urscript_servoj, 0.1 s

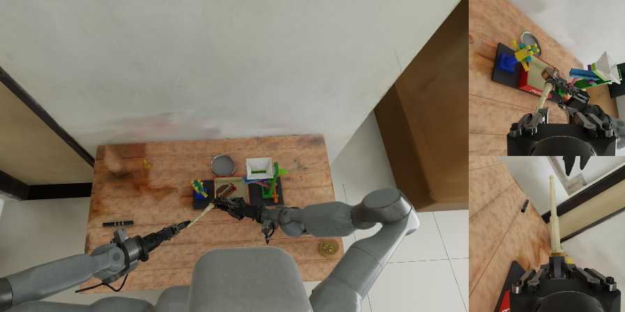R joints 26 43 -114 107 0 12 35, 406 35 138, 34 91 -24, 50 4 87, 25. L joints 74 30 3 -140 -140 -8 18, 304 138 234, 51 -68 -53, 2 -60 80, 30. Camera 48 -18 1272, 44 -2 -90, -4 -100 0
servoj([0.4489, 0.7429, -1.9925, 1.8746, 0.0021, 0.2096, 0.6104]) # right
rq_move(184) # right
servoj([1.2995, 0.5322, 0.0505, -2.4489, -2.4465, -0.1376, 0.3080]) # left
rq_move(170) # left

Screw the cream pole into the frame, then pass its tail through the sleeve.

rq_move(255) # right
servoj([1.2955, 0.4815, 0.1849, -2.4436, -2.4935, -0.1865, 0.4192]) # left
rq_move(169) # left
